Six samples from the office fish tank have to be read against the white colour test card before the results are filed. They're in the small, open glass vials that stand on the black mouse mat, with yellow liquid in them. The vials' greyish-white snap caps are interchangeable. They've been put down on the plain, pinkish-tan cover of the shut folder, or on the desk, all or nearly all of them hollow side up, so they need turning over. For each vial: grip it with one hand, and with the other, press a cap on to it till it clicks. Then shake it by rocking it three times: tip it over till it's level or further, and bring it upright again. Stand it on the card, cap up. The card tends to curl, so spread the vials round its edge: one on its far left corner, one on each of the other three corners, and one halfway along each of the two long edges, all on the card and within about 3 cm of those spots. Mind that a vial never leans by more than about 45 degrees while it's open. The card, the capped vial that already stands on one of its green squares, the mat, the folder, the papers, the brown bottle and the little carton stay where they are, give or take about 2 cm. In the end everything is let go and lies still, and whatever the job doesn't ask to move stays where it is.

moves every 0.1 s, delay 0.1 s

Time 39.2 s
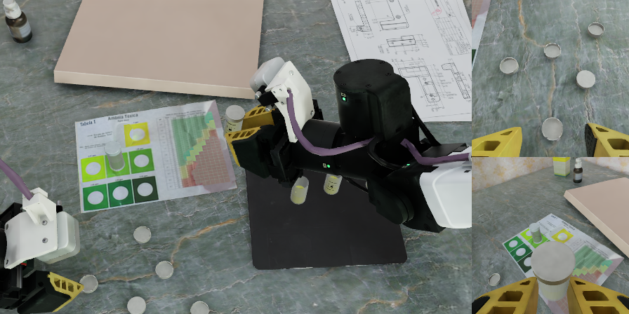C556 R505644353417537542549509587019 L461664317570570515520501402043

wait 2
R499498501
hold
R494500504500496500490 L501504500501500495500
R488500506501492499490 L501508500501500491500
R475503512501488499490 L502512499502501486500
R466511514500484497490 L505516495503502483500
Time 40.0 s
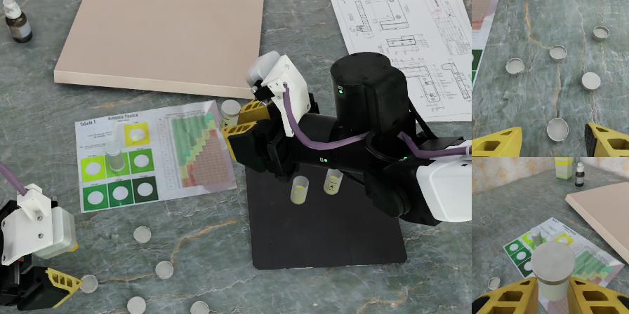C556 R502642355416536540546508589019 L460664319573566516522500402043

R472515509499487497490 L506512494505503486500
R471516507499486496490 L506508495506504488500
R466515506499485497490 L506506496507504489500
R463514509499485497490 L505508494505503490500
